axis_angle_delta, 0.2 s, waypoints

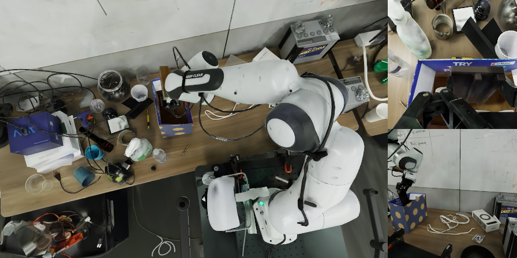R 484 443 289, -8 55 -83, 99 11 -2, 65. Camera 74 339 1309, 25 -1 -97, -7 -100 0

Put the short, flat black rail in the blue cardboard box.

position: 1.4 1.4 -7.8; rotation: 0.65 -0.61 -0.44 1.5; gripper: 2.5
